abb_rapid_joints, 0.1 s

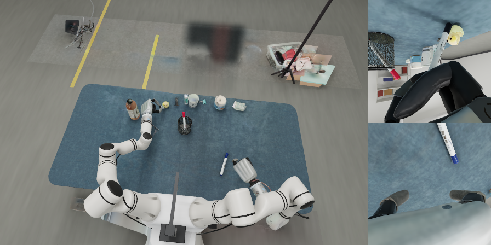R joints 18 -76 -28 -84 -99 100 -57, 276 -328 128, 48 -9 -87, 65 71 29, 64, tips 3 86 133, -6 142 144, -16 85 90, -29 92 71, -48 91 67. L joints -50 -108 -43 -58 24 50 20, 601 164 121, 46 -74 -49, 86 50 5, 15, tips -3 101 111, 15 122 138, 21 84 89, 45 91 98, 52 87 60. Camera -99 -32 1259, 47 3 -88, 10 -100 2
T_ROB_R: MoveAbsJ [18.5,-76.5,-27.7,-83.6,-99.2,99.8,-57.1], vmax, fine, tool0;
T_ROB_R: g_MoveTo 63.6;
T_ROB_R: Set_thumb [2.6,86.3,132.5];
T_ROB_R: Set_index [-6.3,142.3,144.4];
T_ROB_R: Set_middle [-15.6,84.9,90.5];
T_ROB_R: Set_ring [-28.9,92.2,70.7];
T_ROB_R: Set_little [-47.9,90.7,66.5];
T_ROB_L: MoveAbsJ [-50.5,-108.0,-43.1,-58.1,24.3,50.3,19.7], vmax, fine, tool0;
T_ROB_L: g_MoveTo 15.1;
T_ROB_L: Set_thumb [-2.8,101.0,110.8];
T_ROB_L: Set_index [15.4,122.0,137.7];
T_ROB_L: Set_middle [21.4,84.2,88.6];
T_ROB_L: Set_ring [45.4,90.7,98.0];
T_ROB_L: Set_little [52.1,87.3,60.4];

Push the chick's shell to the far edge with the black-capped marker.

T_ROB_R: g_MoveTo 68.8;
T_ROB_R: Set_thumb [2.7,86.6,132.3];
T_ROB_R: Set_index [-6.4,142.0,144.4];
T_ROB_L: MoveAbsJ [-50.8,-108.6,-43.1,-58.3,24.1,51.2,19.9], vmax, fine, tool0;
T_ROB_L: g_MoveTo 0.0;
T_ROB_L: Set_thumb [-2.8,100.8,111.2];
T_ROB_L: Set_index [15.4,122.8,138.0];
